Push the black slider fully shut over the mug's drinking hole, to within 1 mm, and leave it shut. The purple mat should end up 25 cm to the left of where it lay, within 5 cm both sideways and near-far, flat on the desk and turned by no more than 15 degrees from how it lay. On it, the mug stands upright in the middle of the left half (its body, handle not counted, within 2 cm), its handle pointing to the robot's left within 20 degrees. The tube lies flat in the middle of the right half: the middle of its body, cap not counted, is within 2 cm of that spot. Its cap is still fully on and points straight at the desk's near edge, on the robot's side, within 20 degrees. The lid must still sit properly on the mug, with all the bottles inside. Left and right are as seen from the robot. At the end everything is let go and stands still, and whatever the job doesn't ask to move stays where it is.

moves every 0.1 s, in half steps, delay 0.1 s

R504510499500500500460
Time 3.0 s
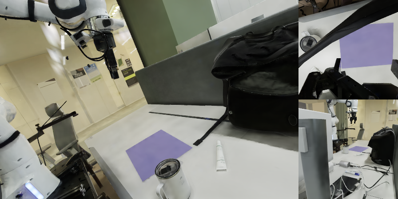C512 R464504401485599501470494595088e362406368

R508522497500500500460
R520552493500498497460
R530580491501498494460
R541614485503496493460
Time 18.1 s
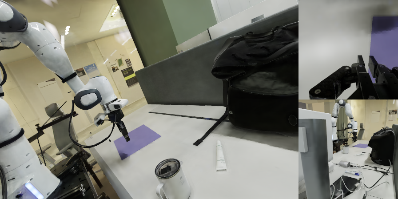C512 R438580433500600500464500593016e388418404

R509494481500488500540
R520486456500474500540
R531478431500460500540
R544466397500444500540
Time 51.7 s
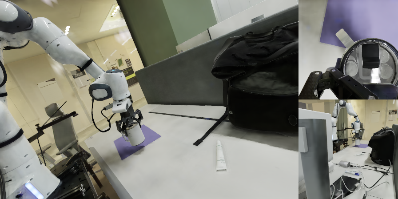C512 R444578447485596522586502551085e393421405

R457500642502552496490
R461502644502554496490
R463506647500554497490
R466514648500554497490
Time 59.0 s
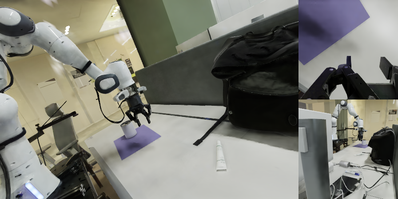C512 R467572438501600502597499474052e389424413

R617532389495508503500
R615532393497508502500
R616532394498508504500
R616534397498508504500
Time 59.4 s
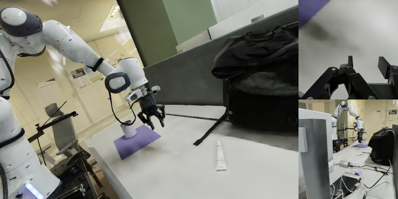C512 R486576417502600500595498469050e402430411

R617534399499508506500
R618536400499508506500
R620536399498508504500
R620538399498508504500
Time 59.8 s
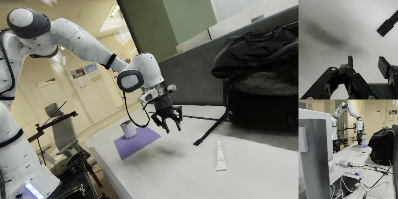C512 R502579400501600500594499465050e413437407

R621538398498508504500
R623540400501508504500
R614538408501506504500
R607536416500506503500
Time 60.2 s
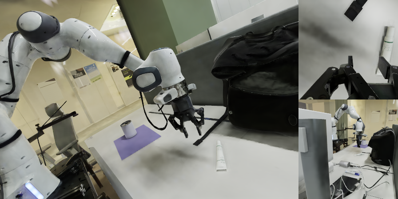C512 R516582385501600500592499461050e422445402

R583530441
R563524465
R539518489
R524512502
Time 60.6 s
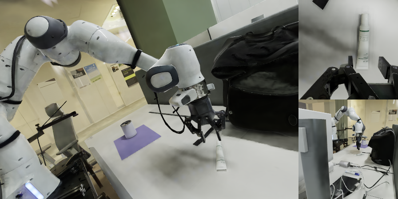C512 R527585374501600500591499459050e430454396

R513508508
R507504507
R505502504
R504502502
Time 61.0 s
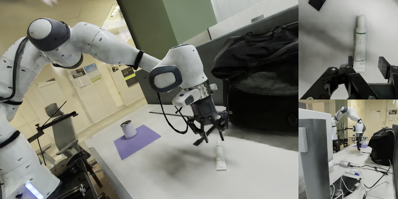C512 R529586375501600500591499460050e431456396

R504502499
R504502495
R503502493
R501500494
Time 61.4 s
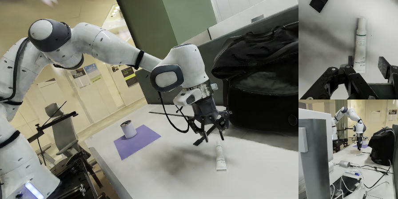C512 R530587375500600500592500460050e431457396

hold
hold
hold
hold
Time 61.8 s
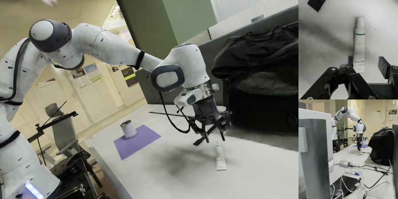C512 R530587375500600500591500459050e432458396

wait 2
R497508500
R496516501
R496538501
R494560502498498501500
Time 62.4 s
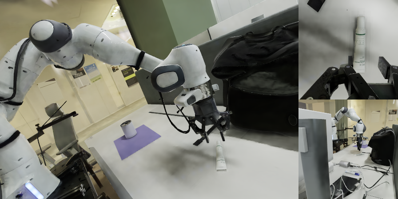C512 R529588375499600500591500459050e432459396

R497568502
R503570505502496499500
R510564503
R515558504504498495500
